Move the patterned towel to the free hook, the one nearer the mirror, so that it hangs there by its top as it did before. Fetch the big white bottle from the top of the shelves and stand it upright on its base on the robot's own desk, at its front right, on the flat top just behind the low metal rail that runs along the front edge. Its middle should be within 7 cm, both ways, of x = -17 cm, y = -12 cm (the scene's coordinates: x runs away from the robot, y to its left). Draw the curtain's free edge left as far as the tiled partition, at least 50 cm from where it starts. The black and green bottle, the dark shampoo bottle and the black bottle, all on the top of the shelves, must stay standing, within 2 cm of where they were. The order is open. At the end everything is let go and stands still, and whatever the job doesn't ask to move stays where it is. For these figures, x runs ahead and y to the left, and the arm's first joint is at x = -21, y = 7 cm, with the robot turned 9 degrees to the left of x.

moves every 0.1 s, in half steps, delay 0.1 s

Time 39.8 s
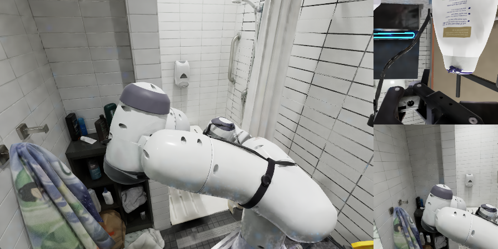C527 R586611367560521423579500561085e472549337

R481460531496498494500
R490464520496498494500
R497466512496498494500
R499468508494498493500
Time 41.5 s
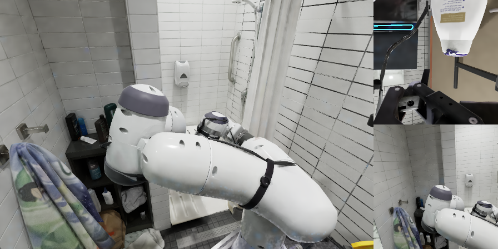C527 R583605373562517424577500563085e471550337

R537484601512452529500
R543482620514444536500
R543484625514440540500
R546490622513440544500
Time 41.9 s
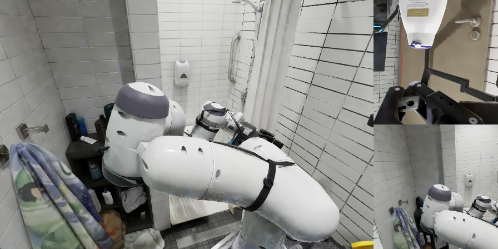C527 R588600390576528442559505580085e472547333

R547500620512440546500
R545508619511440548500
R542512622510438549500
R537516629509438549500
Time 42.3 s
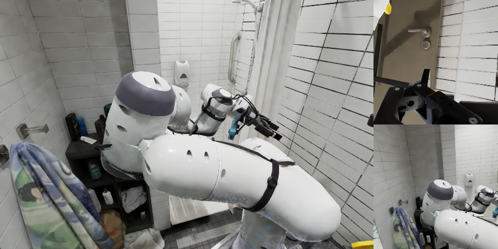C527 R596593410585544471528509596085e475540331

R533516634508436550500
R529516643507436548500
R533514651505436547500
R533512661504434545500
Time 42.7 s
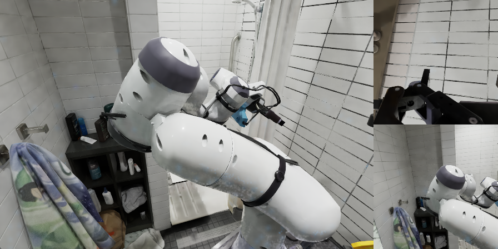C527 R601589430581558502491510599085e484526333

R531506672503434542500
R527496685502432539500
R524490695502430538500
R521482702501428535500
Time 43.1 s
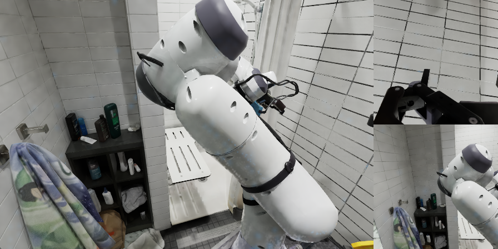C527 R605586452569567526456510589085e502509341

R517476705505426532500
R511490683503436529500
R507474662509448527500
R500458636512458524500
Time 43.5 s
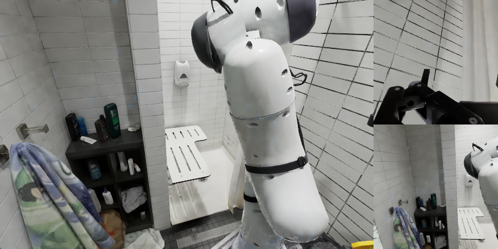C527 R609586475552574542428512568085e529498350

R498440620515462521500
R494440597516470515500e553504523
R495442599513468511500
R495454595512470509500
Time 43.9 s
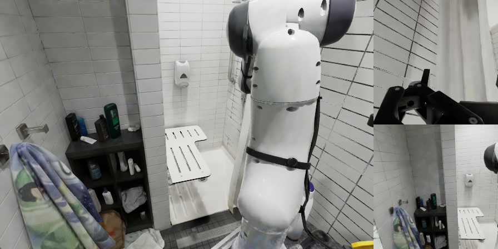C527 R610583490537578551415506553085e546497356

R504452614509464506500
R512460600507470505500
R517462614505466504500
R516460627504462506500
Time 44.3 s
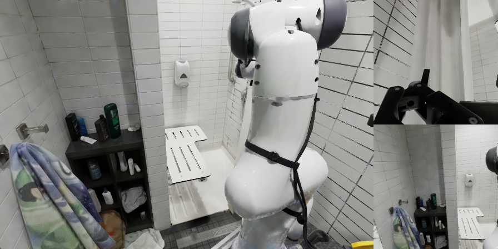C527 R609578502523578559406503533085e549500363

R514458622504466506500
R515460609506474507500
R513468581509486506500
R506472554509496506500
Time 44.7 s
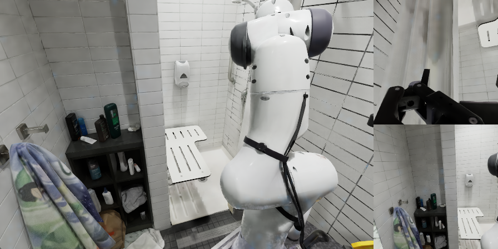C527 R610576515512579560401504515085e552506372

R503474536508500507500
R499474523510502508500
R501470520509502510500
R502470516510504508500
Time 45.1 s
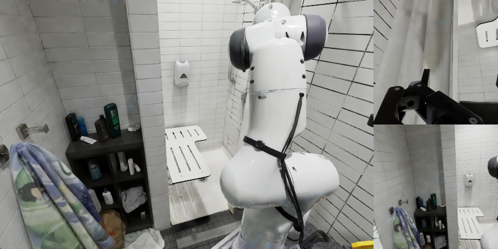C527 R610576519511579561401504513085e552508376

R506476513508502507500
R503486508505502504500
R500494504
hold
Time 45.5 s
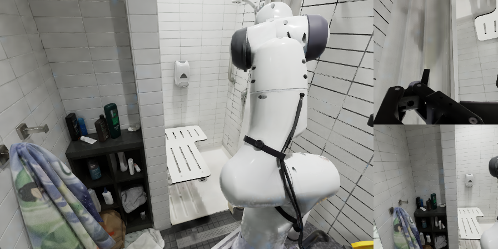C527 R611572521509577563401501514085e553508376

R496502500
R497502501
hold
hold
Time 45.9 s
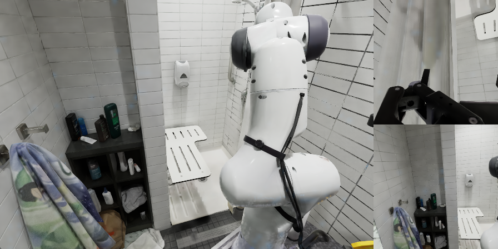C527 R611572521509577563401500514085e553508376

hold
R502506516500500500460
R506512533500500500460
R511516554500500500460
R515520571500502500471
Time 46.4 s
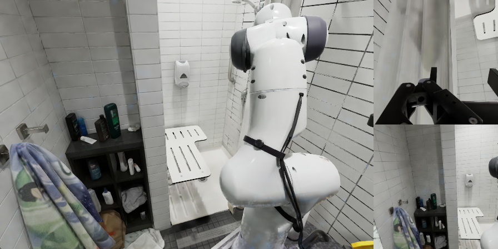C527 R610573523509577563401500514060e554510378

R518520578500502500486
R519520581500502500495
R518514578
R517510576
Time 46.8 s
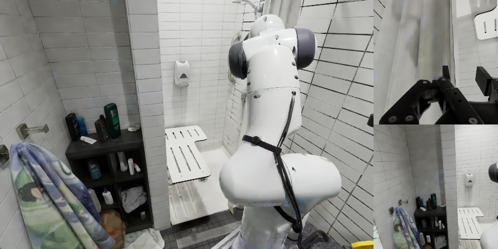C527 R612576532508577563401500513038e555517386

R516504569
R514500562
R511496543
R508494529
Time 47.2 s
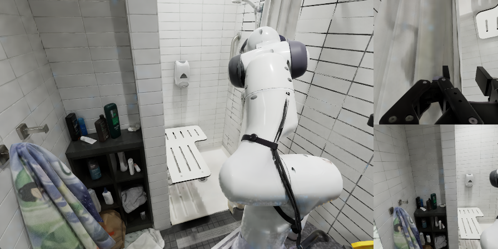C527 R613578541508578563401500513038e557525393

R507492516
R505492509
R505490504
R503492503
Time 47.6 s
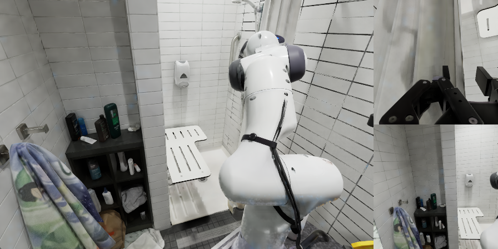C527 R614579543509577563401501513038e558528395

R503494503
hold
hold
hold
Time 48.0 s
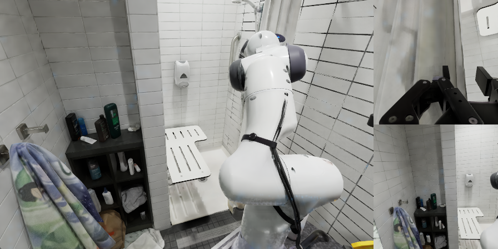C527 R614577543508577563401499514038e559528395

hold
hold
hold
hold
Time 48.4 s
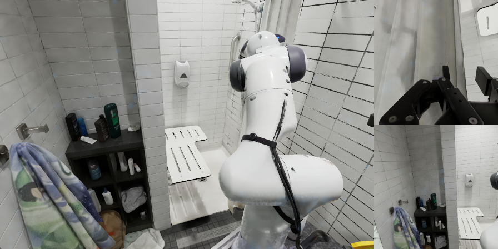C527 R614578544509577563401499514038e559528395

hold
R501500498499500497462
R501500498499500497462
R501500498499500497463
R501500498499500497479
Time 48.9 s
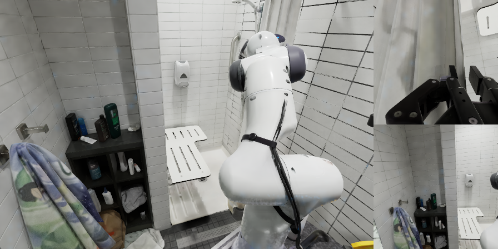C527 R614578544509577563401499514014e559528395

R501500498499500497494
hold
hold
hold
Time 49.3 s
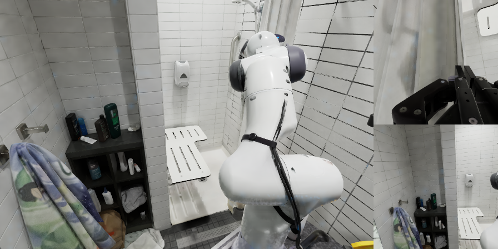C527 R614578544509577563401500514004e559528395

hold
hold
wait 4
R475500492
R452500485
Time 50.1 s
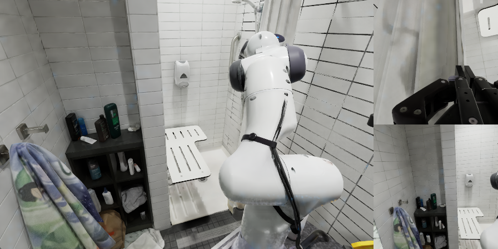C527 R614578543509577563401501514003e558528395

R404500470
R366500453
R336500435
R323498421
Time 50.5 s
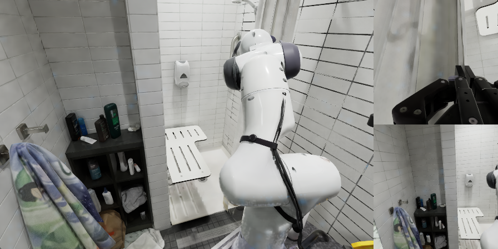C527 R602578544511576564401502515004e552525393

R325498411
R330498409
R334498408
R337496412
